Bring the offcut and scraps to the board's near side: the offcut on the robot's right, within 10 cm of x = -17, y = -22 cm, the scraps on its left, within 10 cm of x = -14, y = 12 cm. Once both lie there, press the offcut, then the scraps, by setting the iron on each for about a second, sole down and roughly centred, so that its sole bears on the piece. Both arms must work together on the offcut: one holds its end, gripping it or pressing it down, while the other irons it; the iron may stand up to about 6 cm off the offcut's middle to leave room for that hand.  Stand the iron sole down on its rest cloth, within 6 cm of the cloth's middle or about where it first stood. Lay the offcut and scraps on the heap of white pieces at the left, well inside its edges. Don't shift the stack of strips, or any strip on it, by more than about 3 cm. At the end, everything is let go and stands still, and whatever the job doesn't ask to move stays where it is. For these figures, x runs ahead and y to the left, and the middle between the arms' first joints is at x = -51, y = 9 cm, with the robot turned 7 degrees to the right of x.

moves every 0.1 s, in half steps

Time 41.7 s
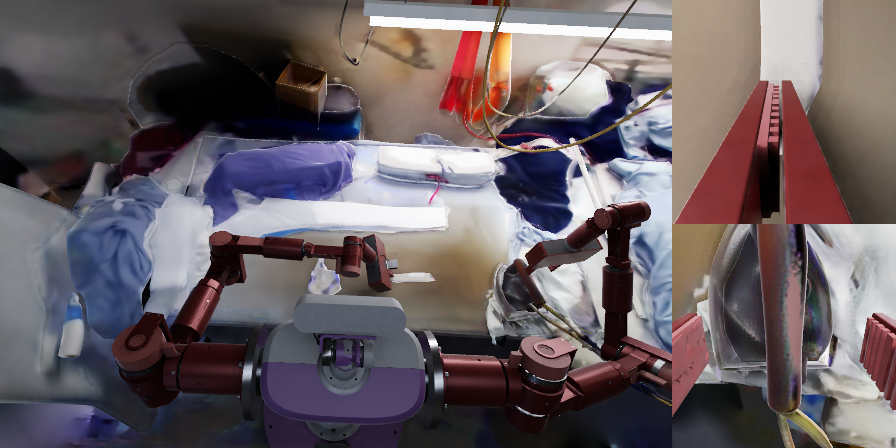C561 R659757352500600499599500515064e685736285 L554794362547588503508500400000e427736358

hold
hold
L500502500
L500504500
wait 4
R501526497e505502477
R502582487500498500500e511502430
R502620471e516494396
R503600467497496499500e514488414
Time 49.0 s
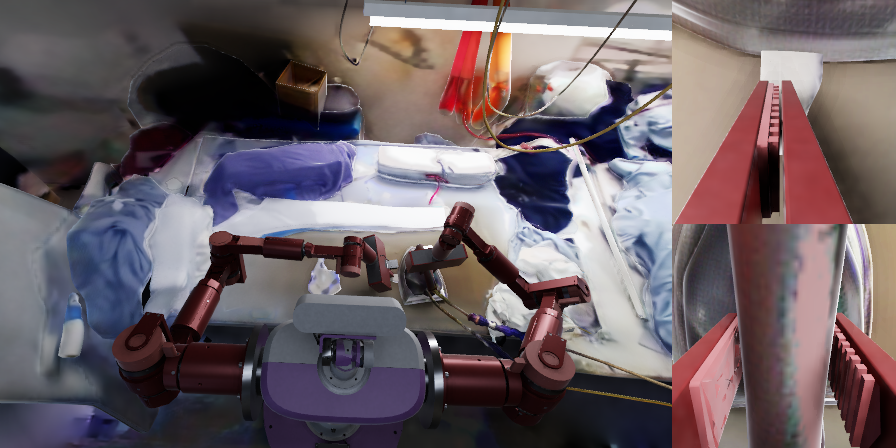C561 R580779361505599511599494514032e650749329 L554794362547588503508500400000e427736358

R500506500
R500506500
R500506500e491516493
R500506500e490518491
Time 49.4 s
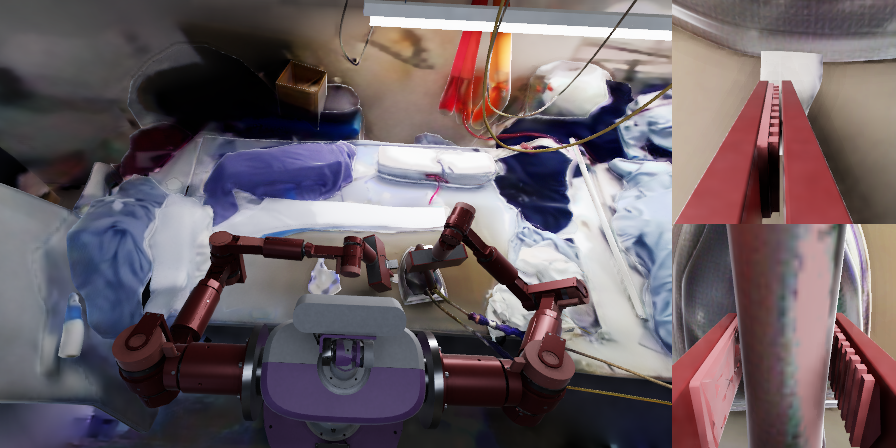C561 R580779361505599512599494514032e650751328 L554794362547588503508500400000e427736358

R499508498
R499506498
R500500500
R500500500
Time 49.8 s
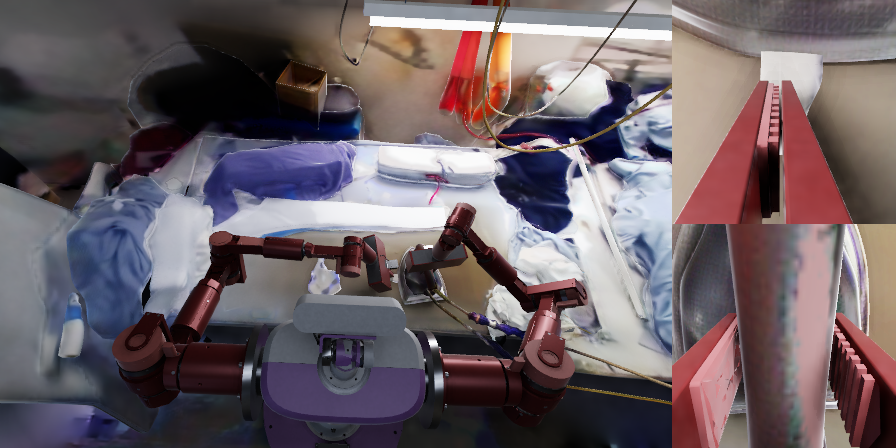C561 R580779361505599512599494513032e649751328 L554794362547588503508500400000e427736358

R502500499
R502500499
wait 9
R500488500
R499476498
R501472497
R501480502
